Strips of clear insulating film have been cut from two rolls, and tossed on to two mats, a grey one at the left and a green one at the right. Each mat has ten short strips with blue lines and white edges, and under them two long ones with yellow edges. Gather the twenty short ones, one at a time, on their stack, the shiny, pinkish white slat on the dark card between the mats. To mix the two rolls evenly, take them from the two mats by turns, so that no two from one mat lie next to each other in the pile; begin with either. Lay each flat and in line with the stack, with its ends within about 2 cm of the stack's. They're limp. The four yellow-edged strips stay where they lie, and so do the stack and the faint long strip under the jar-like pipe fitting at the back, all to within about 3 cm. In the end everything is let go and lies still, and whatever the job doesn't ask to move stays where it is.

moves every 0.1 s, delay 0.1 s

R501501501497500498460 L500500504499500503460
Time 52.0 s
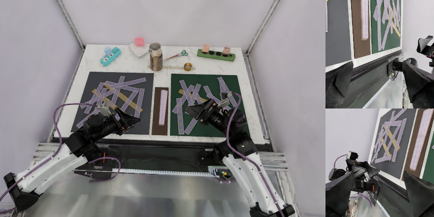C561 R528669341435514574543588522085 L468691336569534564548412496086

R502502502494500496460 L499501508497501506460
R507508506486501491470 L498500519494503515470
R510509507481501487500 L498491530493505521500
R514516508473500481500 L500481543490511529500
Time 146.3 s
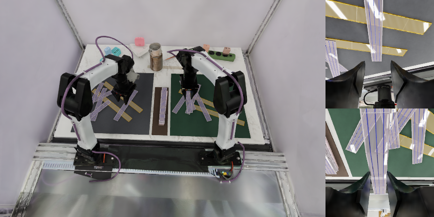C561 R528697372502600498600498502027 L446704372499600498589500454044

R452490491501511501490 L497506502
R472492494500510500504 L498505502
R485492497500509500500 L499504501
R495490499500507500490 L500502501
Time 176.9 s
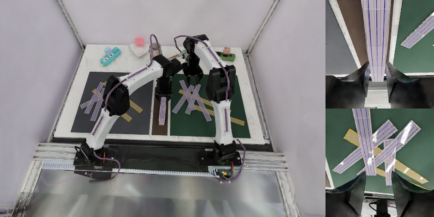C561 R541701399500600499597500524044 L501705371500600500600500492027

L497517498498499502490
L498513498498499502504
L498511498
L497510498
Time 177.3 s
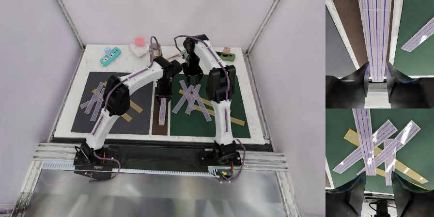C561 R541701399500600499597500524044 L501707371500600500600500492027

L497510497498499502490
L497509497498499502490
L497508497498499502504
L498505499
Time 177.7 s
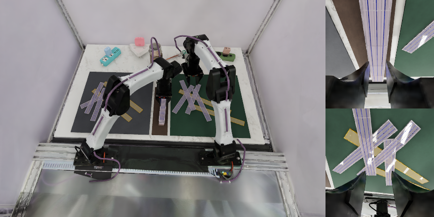C561 R541701399500600499597500524044 L501708370499600499600501492027

L499504499
L499504499499500501490
L499504499
L499504499499500501504
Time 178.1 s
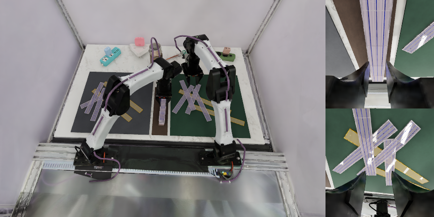C561 R541701399500600499597500524044 L500708370499600499600501493027

L499503499
L499503500
L499503500499500501490
L499503500
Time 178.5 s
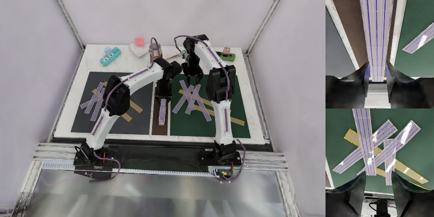C561 R541701399500600499597500524044 L500709370499600499600501493027

L500502500500500500504
hold
L500498501
L500498500500500500490
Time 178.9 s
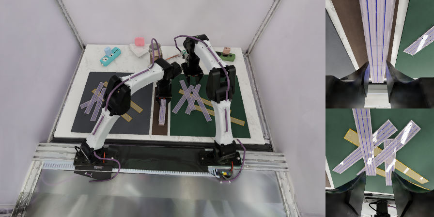C561 R541701399500600499597500524044 L500710370498600498600502493027

L500498500
L500498500500500500504
L501498501
L501498501
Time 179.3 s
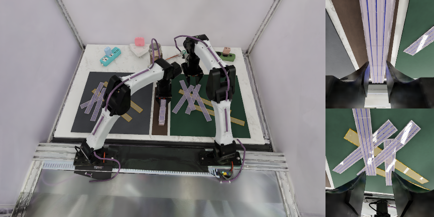C561 R541701399500600499597500524044 L500710370498600498600502493027

L501498501501500499490
L501498501501500499518
L501498501501500499518
L500498500500500500516
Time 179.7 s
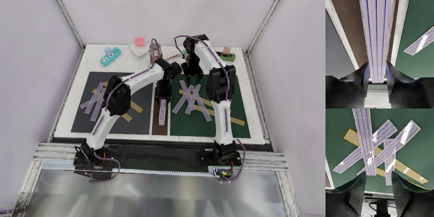C561 R541701399500600499597500524044 L500710370498600498600502493043

L500498500
L500498500
L501498501
L501498501
L501493501
L501488501
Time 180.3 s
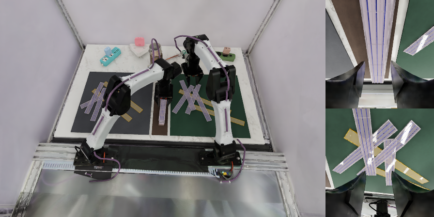C561 R541701399500600499597500524044 L500710370498600498600502493044

R498500500 L499479501
R496500500 L495474499
R490506499 L482479497
R485512499 L470487496497501503500
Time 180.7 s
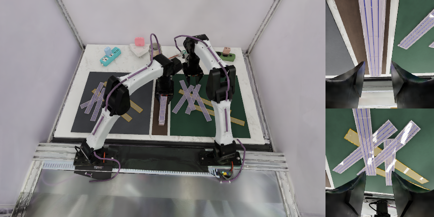C561 R541700399500600499597500524044 L502702372501600501600499493044

R482523498500500499500 L448495497497502503500
R480534497 L433492500499503501500
R485542498 L422487505502504498500
R491543501 L420486511505505496500
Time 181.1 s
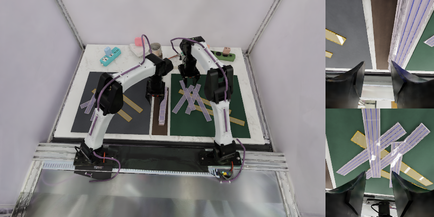C561 R536705397500600498597500526044 L483703370495600494600505495044

R495537504 L417491511505506496500
R496532504 L416497510504508497500
R497527504 L415501508503509498500
R498525502 L414501508503510498500
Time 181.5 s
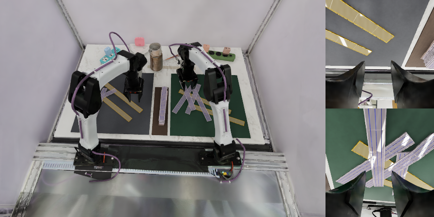C561 R536711398500600500597500525044 L456700372498600495600502496044

R499523501 L414502507503510499500
R499524499 L413502506503510499500
R500524497 L417507505502511499500
R500523497 L420511503502511500500
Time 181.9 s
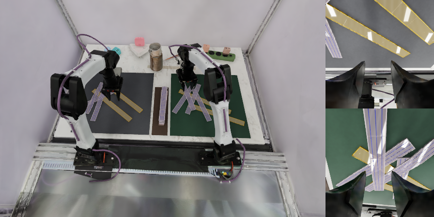C561 R535712399499600501597500525044 L428700375499600496600500495044

R500523497497500499500 L433514502502511500500
R500521498497500499500 L445515501502511500500
R500520498497500499500 L465512501502510500500
R500520497497500498500 L479510501501509500500
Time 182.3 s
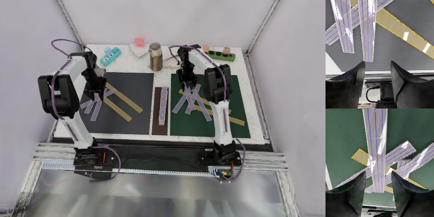C561 R535713399499600501597500525044 L409703376500600498600500491044

R500520497497500498500 L491508500500507500500
R500520497497500498500 L496508498499506500500
R500520496497500499500 L497507497499504500500
R501518496497500499500 L498507497499503500500
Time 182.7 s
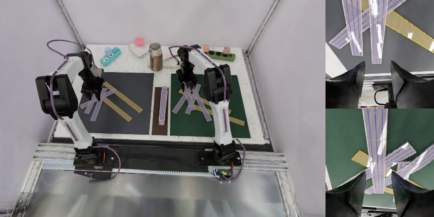C561 R535715399499600501597500525044 L408703377500600499599500487044

R500511497 L498507497
R499503500 L498507496
L498506496
R499499501 L499505497
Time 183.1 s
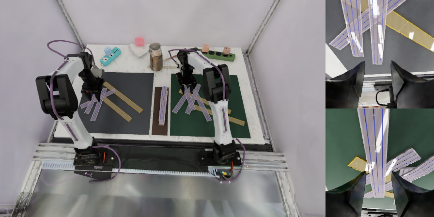C561 R536718398500600498597500525044 L407705376500600498599500485044

R499499501 L499502499
R499499501
hold
R499499501
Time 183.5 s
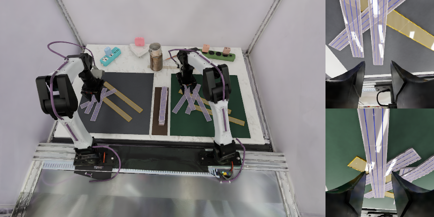C561 R536718398500600498597500525044 L407705376500600498599500485044

R499499501500500500476
R499499501500500500476
R499499501500500500481
R501499502501500499494
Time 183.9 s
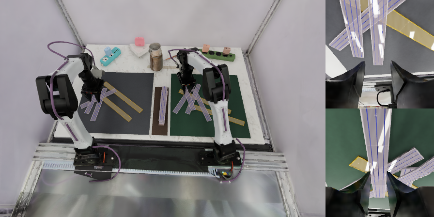C561 R535718397500600498597501525027 L407705376500600498599500485044

R501499502501500499494
R501499502500500499494
R501499502500500499504
hold
R501494501
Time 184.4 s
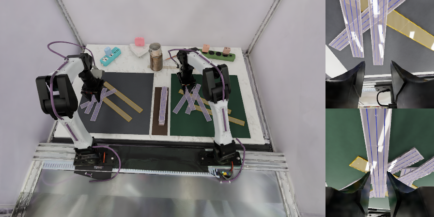C561 R535718397500600498597501525027 L407705376500600498599500485044

R501489501
R501474501
R500460501
R500443499
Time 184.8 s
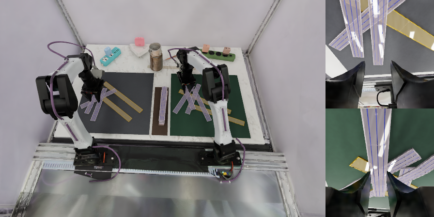C561 R535715399500600500597500525027 L407705376500600498599500485044

R501433495
R503429489501500501500
R504430484502500501500
R502436475503502502500
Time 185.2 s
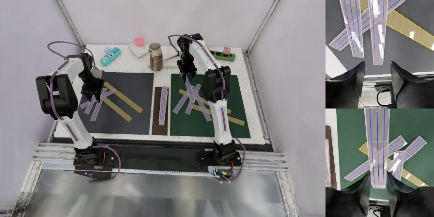C561 R534698403498600506597500525027 L407705376500600498599500485044

R497431473507504504500
R486436462506508505500
R477440452505512505500
R467456437500517504500
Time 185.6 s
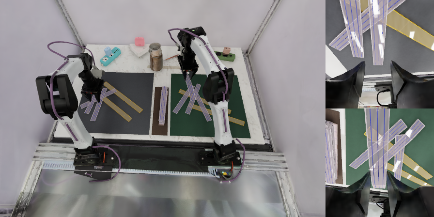C561 R531684397497599510598501521027 L407705376500600498599500485044

R461474426494521502500
R463487430491523500500
R468492439492523500500
R479491456495520500500
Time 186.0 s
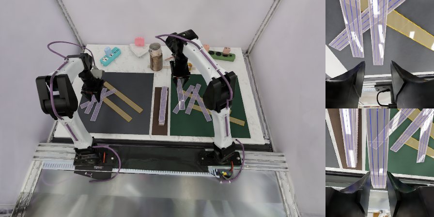C561 R517681377499600503600501507027 L407705376500600498599500485044

R489489468498516501500
R496484481501512502500
R500483487502508503500
R502484490502505503500
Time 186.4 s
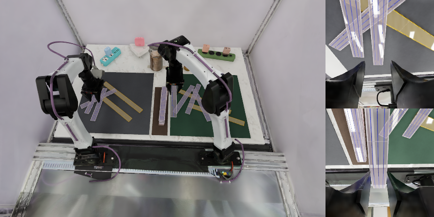C561 R514682371501600500600499495027 L407705376500600498599500485044

R503485491501503502500
R503485491
R503485491
R503486492502500502500
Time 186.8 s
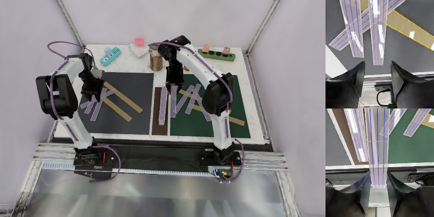C561 R514681371501600501600500492027 L407705376500600498599500485044

R503488493
R502494494
R501501497
R499506499
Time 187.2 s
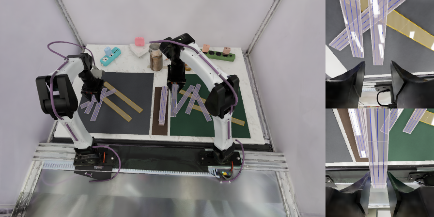C561 R515677369498600504600502492027 L407705376500600498599500485044

R499506500
R499506500
R499506501
R499506501
R499505501
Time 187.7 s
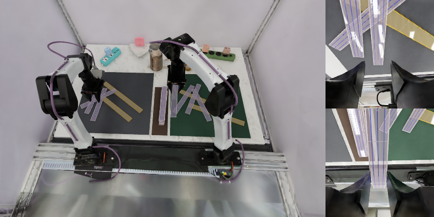C561 R515677369499600503600501492027 L407705376500600498599500485044

R499505501
R499503501
hold
hold
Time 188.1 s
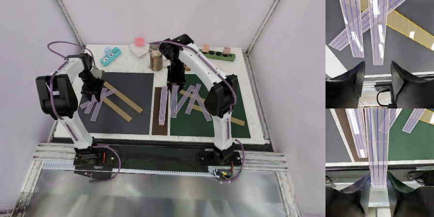C561 R515678369500600502600500492027 L407705376500600498599500485044

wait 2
R496499504501500501500 L500505500
R492499506502500502500 L500509500
R480501514503500503500 L500517499
R468500522506500505500 L501525497
R462503527507500506500 L501529497
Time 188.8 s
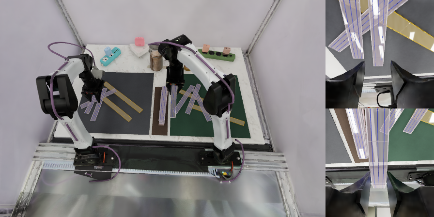C561 R511680372499600503600501494027 L407708375500600498599500485044

R463508526506501505500 L501530498
R474515519502502502500 L500524501
R481519516499502500500 L500519502
R490526509497502498500 L500514503
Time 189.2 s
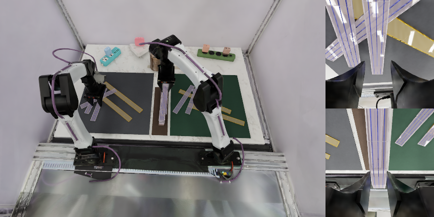C561 R502686377499600503600502495027 L407715374500600497599499485044

R494529506496502497500 L500511502
R497532503498502498500 L500510501
R497535503 L500510499
R496537504 L500510498
